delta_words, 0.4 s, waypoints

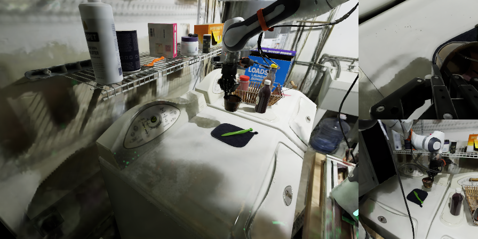R 255 362 815, 7 99 -14, 47 -15 -87, 5. Camera 505, 2 53 85, 100 -3 0

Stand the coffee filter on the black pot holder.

R left 7 down 48 near 39 tipaway 1 cw 6 tipleft 1 close 4
